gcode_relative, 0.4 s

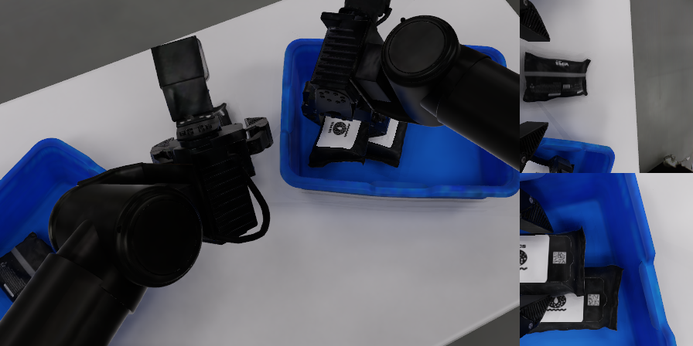R 567 -236 37, 13 -23 -96, -68 -73 8, 69. L 579 -36 130, 60 -19 -78, -19 -98 9, 90. Camera 214 66 810, 39 -18 -90, -42 -91 0

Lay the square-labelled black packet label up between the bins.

T1 G91 G1 X-5.7 Y8.5 Z38.1 A0.5 B-0.4 C2.1 S27.8
T2 G91 G1 X0.0 Y0.0 Z0.0 A0.0 B0.0 C0.0 S90.3
